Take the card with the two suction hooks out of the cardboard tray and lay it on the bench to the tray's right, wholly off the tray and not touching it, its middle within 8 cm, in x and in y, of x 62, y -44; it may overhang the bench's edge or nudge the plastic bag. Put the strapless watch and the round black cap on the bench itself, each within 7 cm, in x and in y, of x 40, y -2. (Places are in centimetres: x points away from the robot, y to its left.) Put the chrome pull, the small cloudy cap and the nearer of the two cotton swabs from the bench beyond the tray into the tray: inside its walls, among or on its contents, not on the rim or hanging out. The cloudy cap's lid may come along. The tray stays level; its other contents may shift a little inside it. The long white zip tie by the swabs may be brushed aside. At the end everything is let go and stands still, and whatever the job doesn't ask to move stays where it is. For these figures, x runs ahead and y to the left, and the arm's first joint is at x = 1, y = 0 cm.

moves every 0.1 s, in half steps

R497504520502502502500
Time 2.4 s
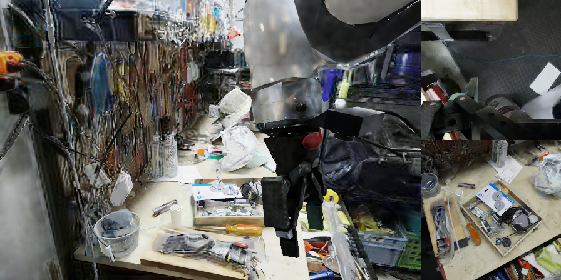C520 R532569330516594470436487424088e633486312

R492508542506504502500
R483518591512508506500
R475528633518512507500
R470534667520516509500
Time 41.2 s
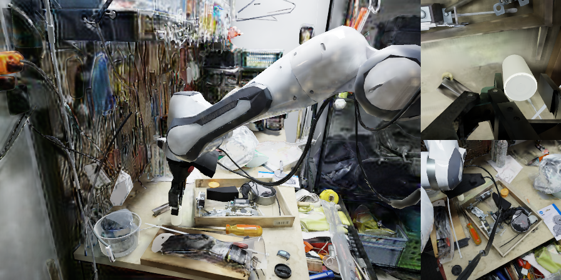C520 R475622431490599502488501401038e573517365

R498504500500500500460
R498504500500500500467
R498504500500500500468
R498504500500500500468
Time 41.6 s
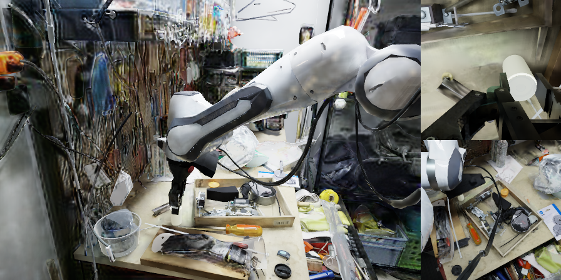C520 R475622431490599502488501401032e574516365

R498504500
R498504500
R498504500
R498504500
R498504500
R498504500
R498504500
R498504500
R498482500
R500462500
R508426498
R516392497500502500490
R554394498498504498490
R590408499498508496490
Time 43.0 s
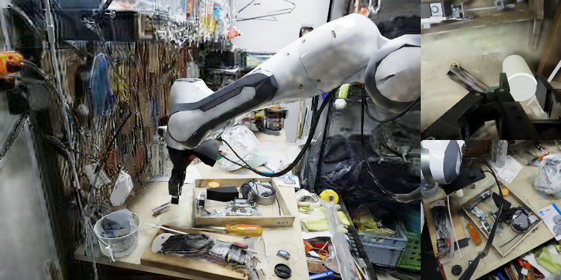C520 R476612432488599503487502401032e577512362

R642442501496510496490
R682468497496512496490
R704480495498514496490
R712482492500514498490
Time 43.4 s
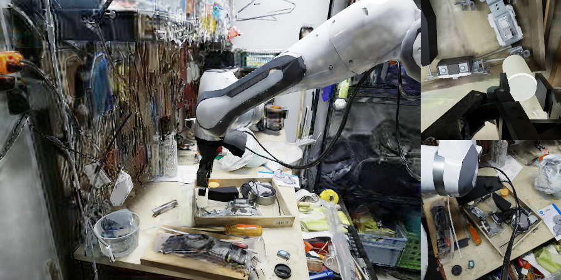C520 R498608435490599502481500402032e587502358

R710480486500514500490
R706480483500514500490
R696480485502512502490
R686480487502510502490
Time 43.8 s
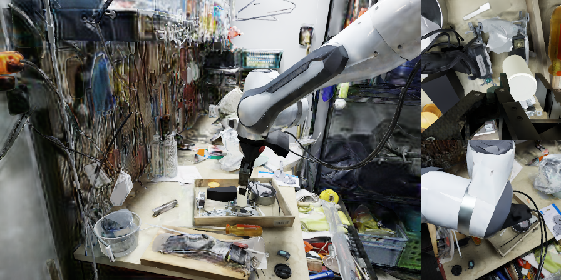C520 R528608436491600502473500404032e599493350

R650490491502506502490
R616500494
R568522492
R532540491
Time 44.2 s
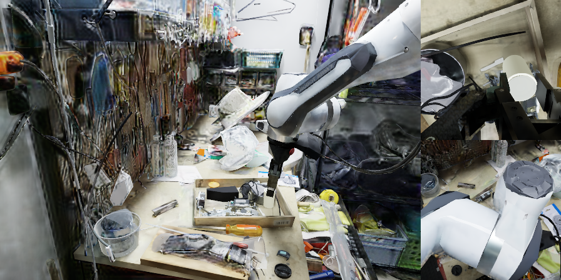C520 R545611436490600503470500405032e606490346

R510550492
R502556494
R498548496
R496538496
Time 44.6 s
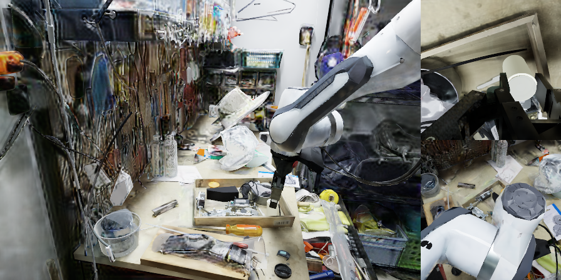C520 R547619434491600503470500405032e605491347

R494520498
R492504500
R490494502
R490494502
R490494502
R490494502
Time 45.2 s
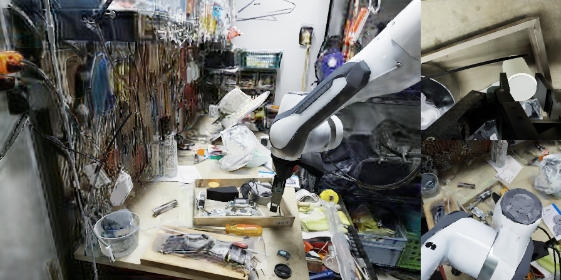C520 R548621434490599503471500404032e604491349

R490494502
R494496502
R496496504
R500496506
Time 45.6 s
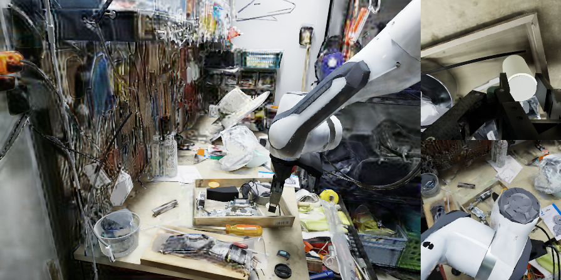C520 R547621434490599503471500404032e604491348

R500496506
R500496504
hold
hold
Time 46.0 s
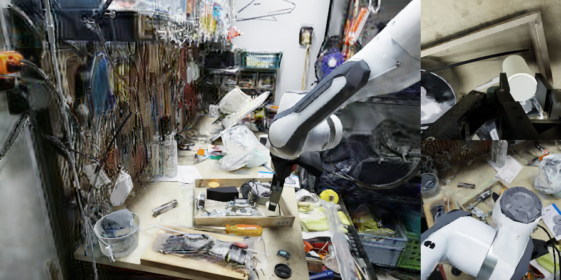C520 R546621435490599504471501404032e604491349

hold
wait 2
R500500498498500498514
R500500498498500498510
R500478498498502498510
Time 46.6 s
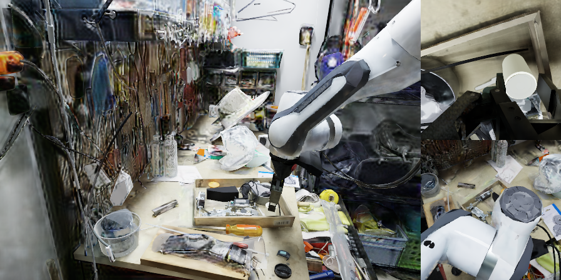C520 R546620434490599503471500404041e604491348

R500458500
R486442503
R472432501
R430448505502498500500
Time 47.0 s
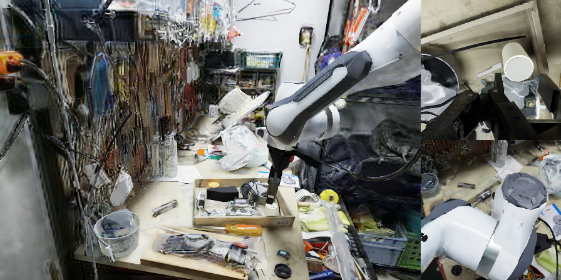C520 R543614436489599503472500404042e604491347

R390470508502492498500
R354492511506468496500
R331510520508446492500
R325522528512424490500
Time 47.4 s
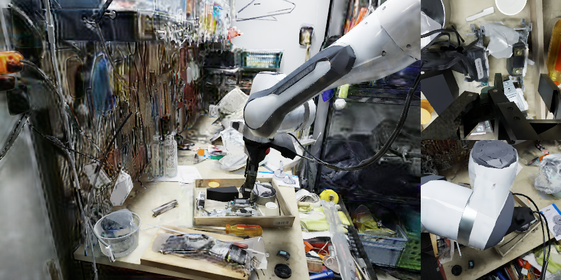C520 R523609435488599503489502401042e599494351

R329526536514410489500
R333526542514404489500
R335524544514400489500
R327524544514404489500
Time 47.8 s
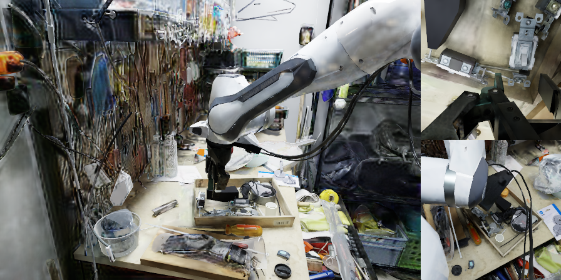C520 R499611438489599504536507407042e588503360

R317528545516408489500
R319538545514430491500
R321548545510450494500
R355548541508472494500
